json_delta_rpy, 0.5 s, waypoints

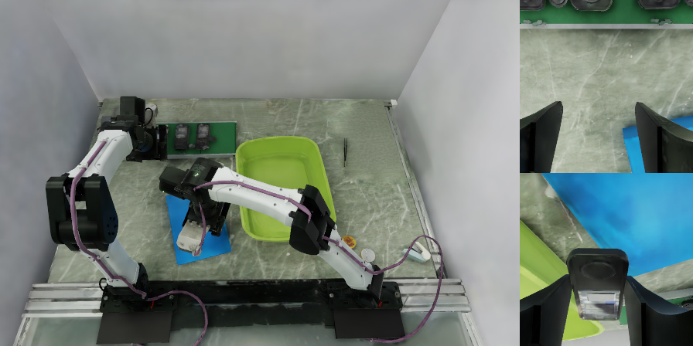R 209 111 114, 2 3 -100, 26 96 4, 46. L 394 308 113, 50 2 -87, 3 -100 0, 67. Camera -184 8 942, 53 -3 -85, -2 -100 2

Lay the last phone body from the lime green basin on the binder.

{"right": {"position": {"x": -16.0, "y": 40.0, "z": -80.7}, "rotation": {"roll": -1.0, "pitch": -0.3, "yaw": 9.5}, "grip": 0.34}, "left": {"position": {"x": 0.0, "y": -0.1, "z": 10.0}, "rotation": {"roll": 0.0, "pitch": -2.0, "yaw": -0.7}}}
